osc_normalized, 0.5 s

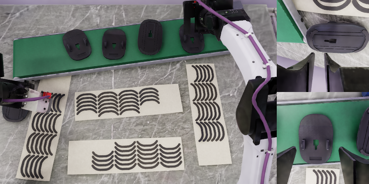R 570 -209 108, 66 8 -74, 13 -99 1, 79. L 323 363 85, 37 -7 -93, -92 14 -38, 18. Camera 2 -5 863, 39 -1 -92, 3 -100 2

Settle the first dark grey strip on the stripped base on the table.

[0.000, 0.000, 0.000, 0.000, 0.000, 0.000, -0.83, 0.133, -0.007, -0.011, 0.007, 0.045, -0.012, 0.57]
